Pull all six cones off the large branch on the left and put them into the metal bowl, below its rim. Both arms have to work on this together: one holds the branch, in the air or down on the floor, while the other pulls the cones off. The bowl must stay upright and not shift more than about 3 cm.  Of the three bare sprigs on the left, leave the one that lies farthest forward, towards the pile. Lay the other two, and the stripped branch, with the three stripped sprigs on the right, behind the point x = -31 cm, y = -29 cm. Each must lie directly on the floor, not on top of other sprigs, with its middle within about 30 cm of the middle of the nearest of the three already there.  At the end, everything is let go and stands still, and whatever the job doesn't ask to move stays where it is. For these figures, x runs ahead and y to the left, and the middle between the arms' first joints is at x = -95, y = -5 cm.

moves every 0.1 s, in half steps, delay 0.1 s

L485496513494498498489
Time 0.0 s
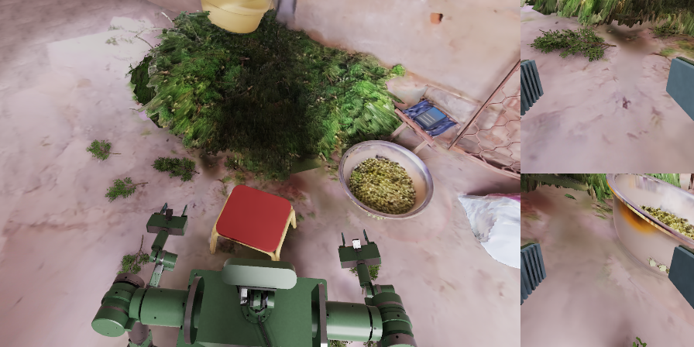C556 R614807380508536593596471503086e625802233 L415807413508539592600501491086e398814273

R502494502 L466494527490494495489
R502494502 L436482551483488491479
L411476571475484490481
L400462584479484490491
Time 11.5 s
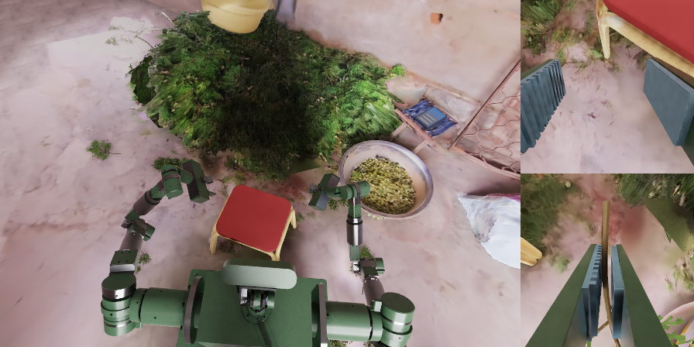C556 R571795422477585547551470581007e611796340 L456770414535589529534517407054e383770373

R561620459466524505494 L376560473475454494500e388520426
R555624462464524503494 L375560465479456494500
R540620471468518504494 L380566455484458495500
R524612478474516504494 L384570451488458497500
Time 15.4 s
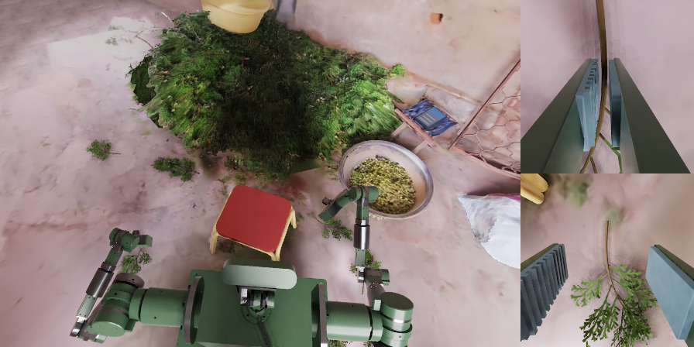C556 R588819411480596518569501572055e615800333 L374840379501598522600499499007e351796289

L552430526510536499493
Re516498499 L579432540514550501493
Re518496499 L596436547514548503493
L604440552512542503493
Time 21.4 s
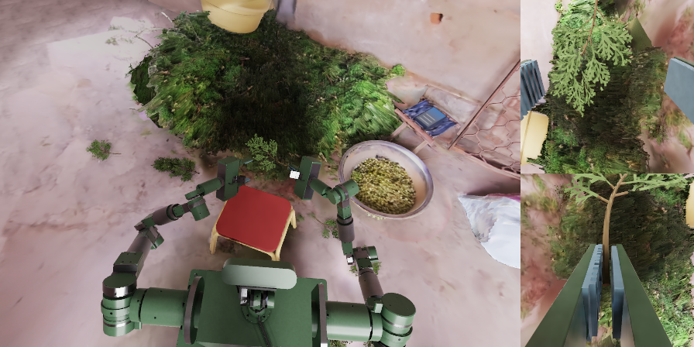C556 R547756432463551577521424561007e605790347 L496748424562544565491586450083e394777372

R630538466485520515494 L371556514505490508500
R625540450487520515494 L373566522504490506500
R613542431487520515494 L376572527502490506500
R606542418487520515494 L378578529502490506500
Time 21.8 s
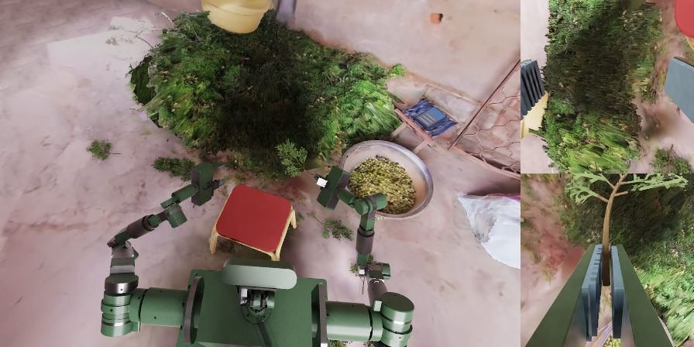C556 R577765421469556577542436564007e618798334 L465761428553544572491588453083e366782354

R595540407489518515494 L382578533502492506500
R589538399491516515494 L384582535502492506500
R580540392491516515494 L389580538502492506500
R576538388491516515494 L391584538502492506500
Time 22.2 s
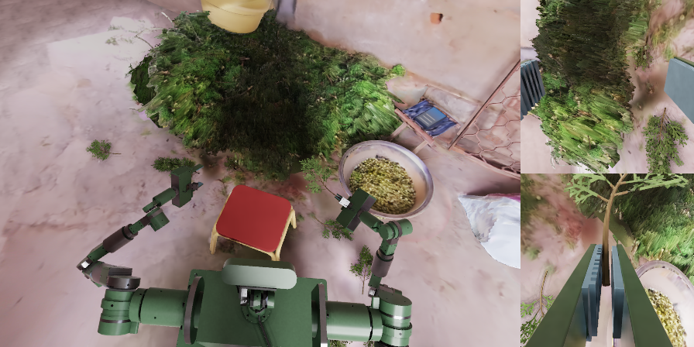C556 R594771403472558577556445562007e626805316 L443775435548543576490589455083e349781336

R571538384491514515494e542522362 L393584542502492506500
R569540382491514515494e536516343 L397588544502492506500
R569542382493516513494 L399588548502492506500
R569542382493516515494 L401592550502492506500
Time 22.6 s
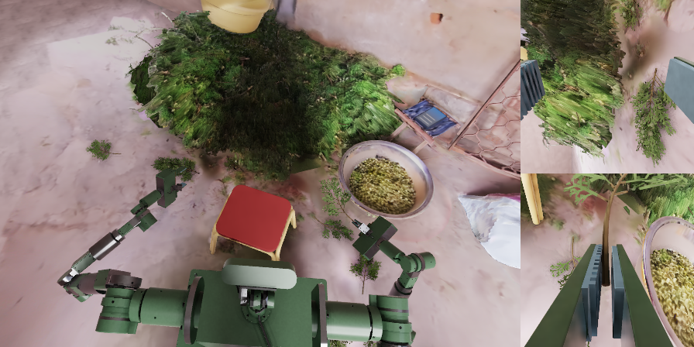C556 R610779377474560576568456558007e632810286 L421793445542543580489590457083e339778323

R572544386493516517494 L408590553504492506500
R576548388493518517494 L412592555504490506500
R578552396495518516494e428468337 L424592560504490506500
R583556401495518518494e427462361 L437592563504490506500
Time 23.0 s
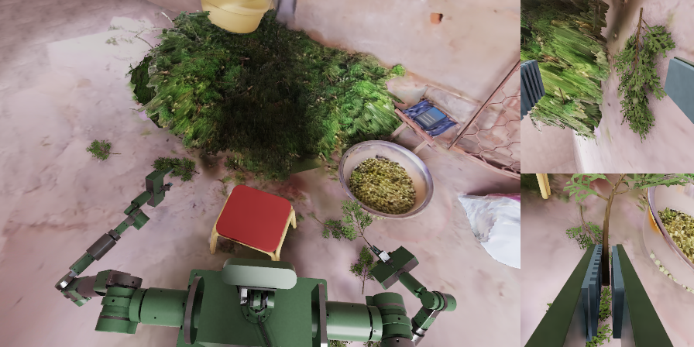C556 R626788353476559577579466550007e622809250 L400813457534543584487590459083e340780321

R592562411493520519494 L464576557504492504500
R599562424495522518494 L488562549
R604570442498522520494 L500540532
R607574458498524520494 L505522520
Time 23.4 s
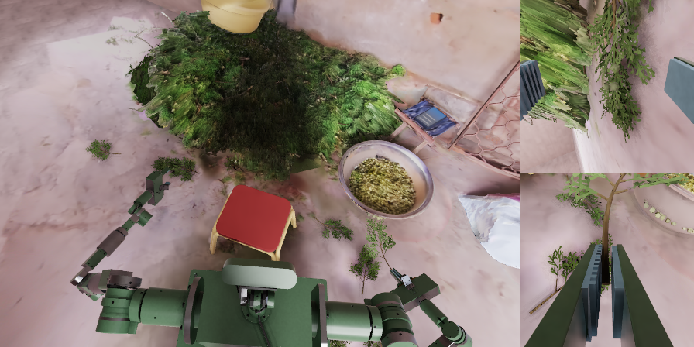C556 R647802336480559579590479538007e610803231 L392829468529541586487591461083e347785326

R605580478498526520494 L505510510
R602586494500528522494
R579590506500526520494e500512524
R557592510499524518494e492514523
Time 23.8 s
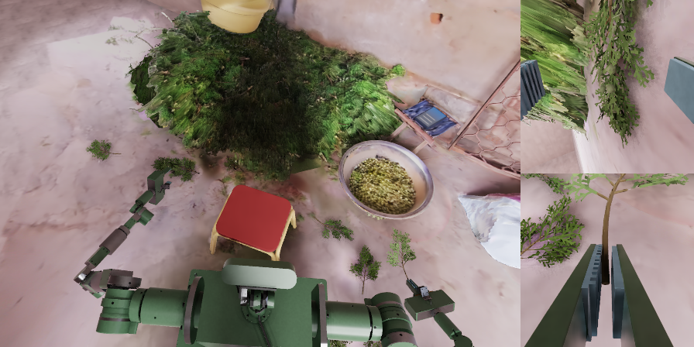C556 R669820332487557581598495519007e609804233 L393831470529541586487591461083e349786328

R529582506501514510494
R506572504500506504494
R500554502
R500540500
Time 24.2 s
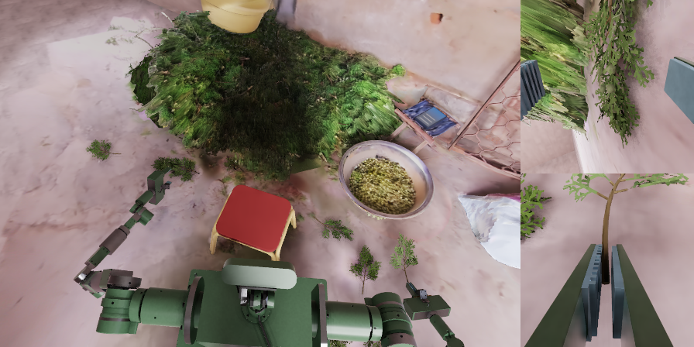C556 R674837333491556582599501510007e607807238 L393831470529541586487591461083e349786328

R500524500
R500514502
R500506502
hold
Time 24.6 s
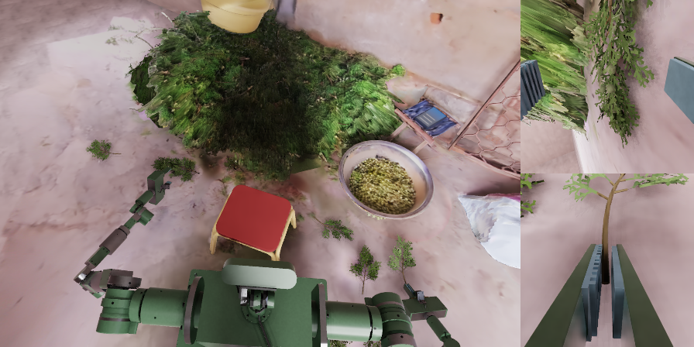C556 R674842333491556582600501510007e605807239 L393831470529541586487591461083e349786328

hold
hold
L498502500e504506498
L498506498e502504498
L496508498
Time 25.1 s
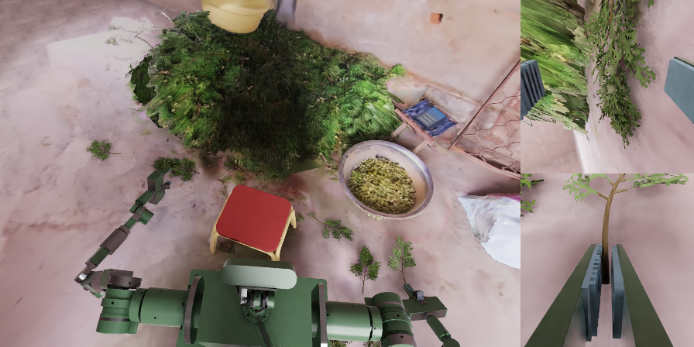C556 R674842333491556582600501510007e605807239 L393831470529541586487591461083e349786328

L496510500
L496508500
L496508500500502500500
L498508500
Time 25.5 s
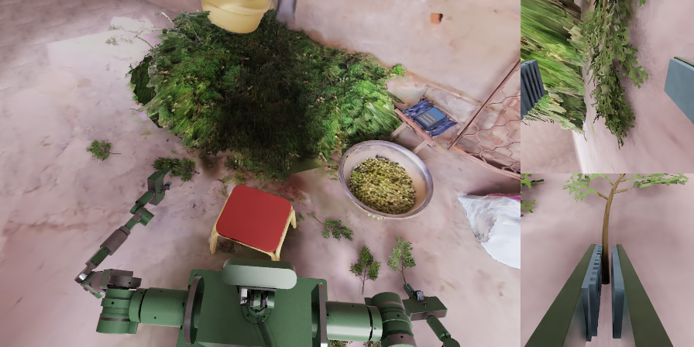C556 R674842333491556582600501510007e605807239 L393834470530541586487591461083e349786328

L496506500
L498508500
L498510500
L500508500
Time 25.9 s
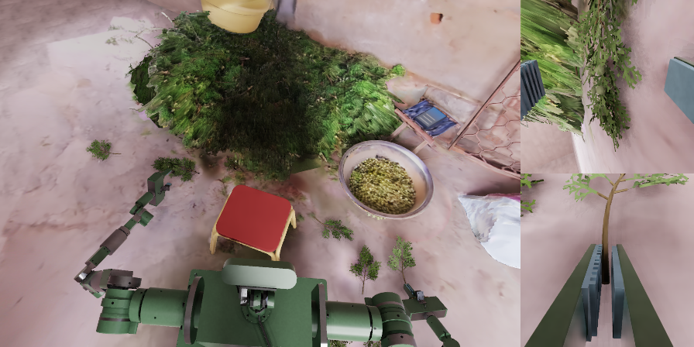C556 R674842333491556582600501510007e605807239 L392835470530541586487591461083e349786328

L500508500
L500510500
L500510500
L500508500
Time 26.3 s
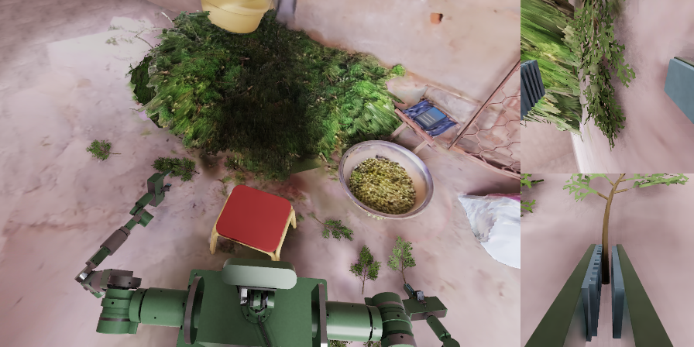C556 R674842333491556582600501510007e605807239 L392836470530541586487591461083e349786328

L500508500
L500510500
L500500500
L500500500
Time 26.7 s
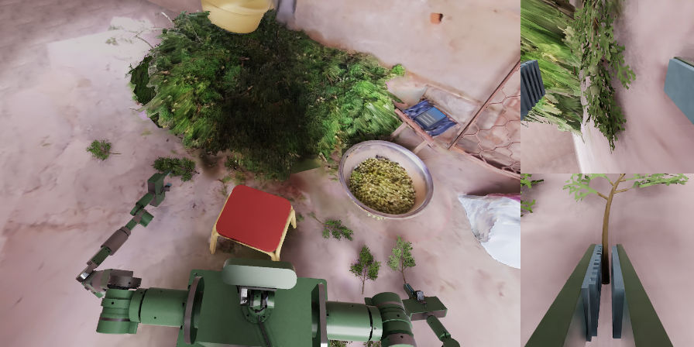C556 R674842333491556582600501510007e605807239 L392837471530540586487592462083e350787329

L500504500
L500500498
L498500496
hold
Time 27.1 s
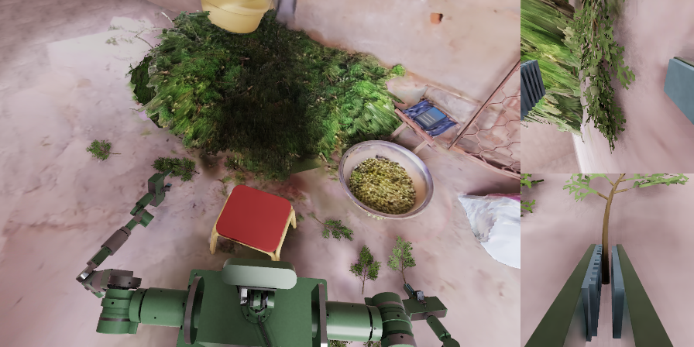C556 R674842333491556582600501510007e605807239 L392837470530541586487591462083e350787329

hold
hold
R500500500500500500524 L500496500
R500500500500500500524 L500492500
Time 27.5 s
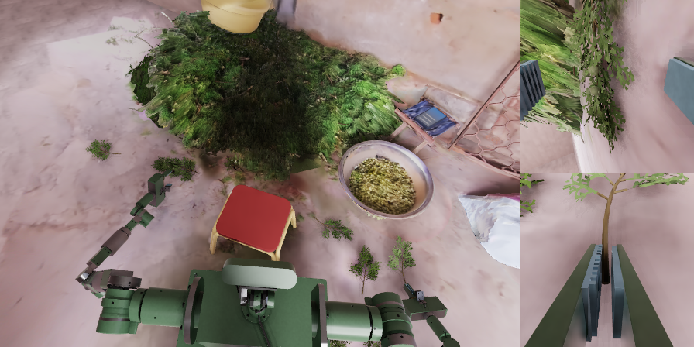C556 R674842333491556582600501510018e605807239 L392837470530541586487591461083e350787329

R500494498500500500514 L503492512
R500490496 L508494523
R501466490 L515494533502498500500
R503444484 L517496539
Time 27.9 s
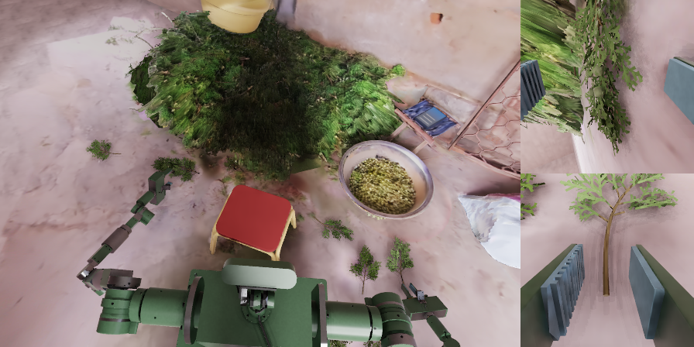C556 R675838332491556583600501509031e606807237 L394836474529541586487591461083e352786332

R502428480500500498516 L517500537500498500500
R502416476500500498516 L513498535
R502430480500500500511 L513498533
R503448486500500500508 L510496531
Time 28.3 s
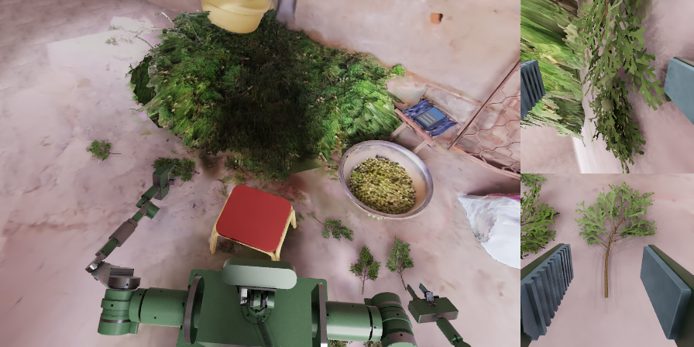C556 R675822328492555583600501509053e609804233 L396837482528541587487591461083e356787338

R501474492 L507496519502500500460
R500494498 L505498510502500500460
L502500502500500500460
L498498498500500500460
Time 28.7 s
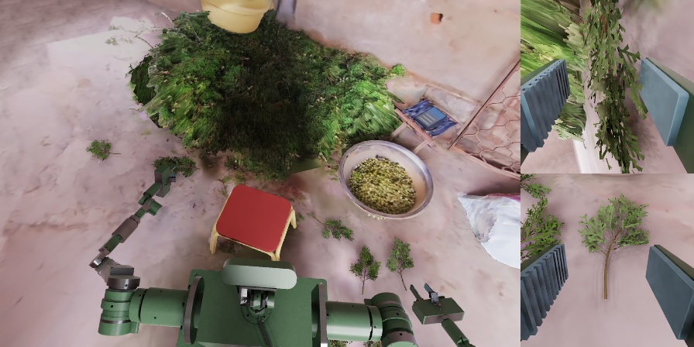C556 R676818327492555583600500509055e611803231 L397837484528541587488591461041e358787341

L498498496500500500466
L500498496500500500484
L498500496500500500487
L498500498500500500487
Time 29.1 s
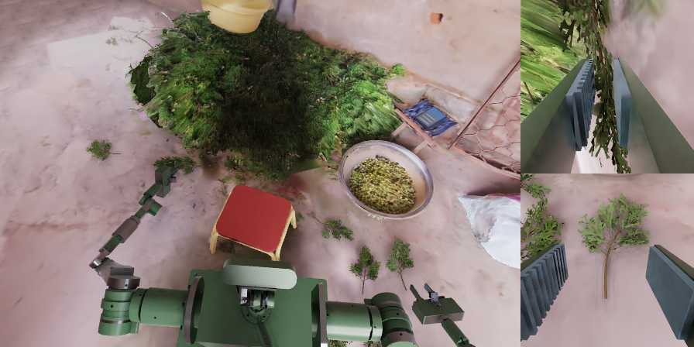C556 R676818327492555583600500509055e611803231 L398837483528541587488591461013e358787341

L500500498500500500487
L500498500
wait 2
L498490496
L498480494
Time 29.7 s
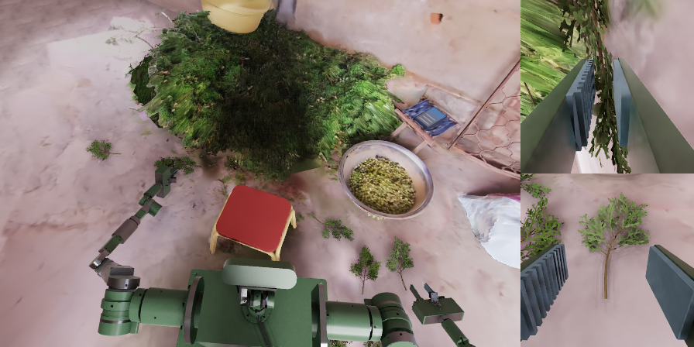C556 R675818327492555583600501509055e611803231 L398836483528541587487591461013e357786340

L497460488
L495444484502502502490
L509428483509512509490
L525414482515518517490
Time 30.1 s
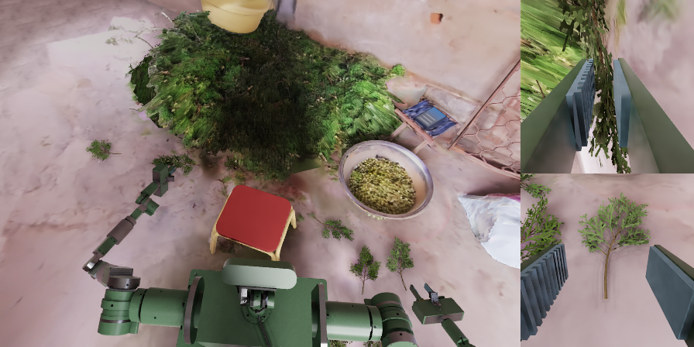C556 R675818327492555583600501509055e611803231 L398825480531540586484592463013e352783338

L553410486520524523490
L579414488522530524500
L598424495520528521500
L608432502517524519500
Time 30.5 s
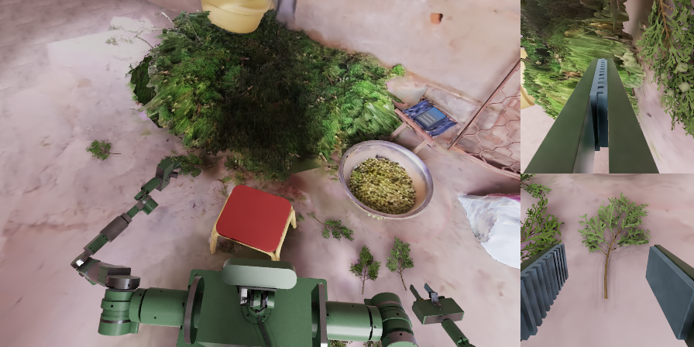C556 R675818327492555583600501509055e611803231 L411808477540533585465592481000e347777339

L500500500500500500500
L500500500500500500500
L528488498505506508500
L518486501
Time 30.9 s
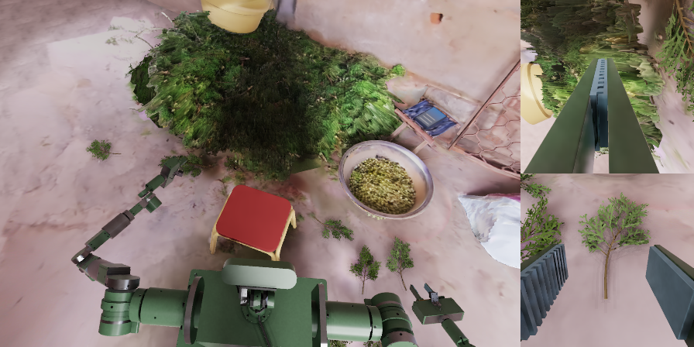C556 R675818327492555583600501509055e611803231 L421802477545531584459591488000e347776342

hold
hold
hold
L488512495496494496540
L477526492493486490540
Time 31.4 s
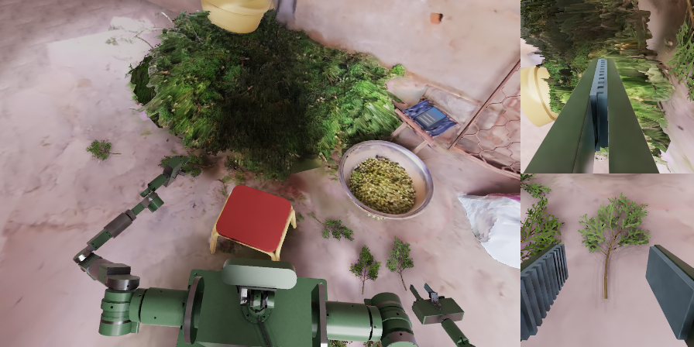C556 R675818327492555583600501509055e611803231 L420803477544532584459590487006e349778341

L458556481487472483540
L444578470480462475540
L444588478480462475533
L455592491480464477515
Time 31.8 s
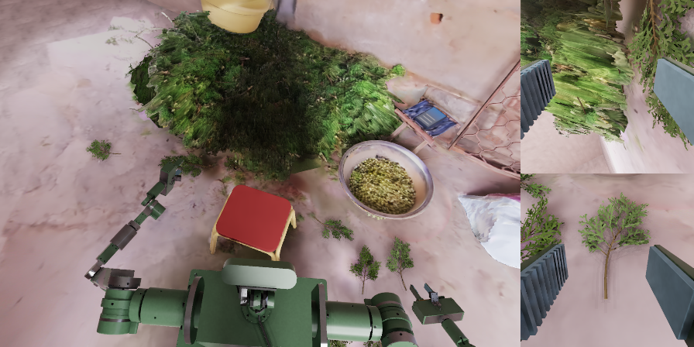C556 R675818327492555583600501509055e611803231 L409815474529536589476592470074e357791332

L477574510487476485500
L498554522495488492500
L502532520498496496500
L505518514e505496514
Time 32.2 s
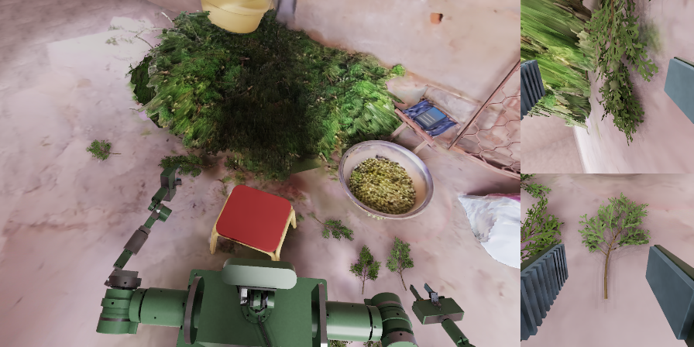C556 R675818327492555583600501509055e611803231 L405830475519541589490591460083e370801329

L503506508
hold
hold
hold
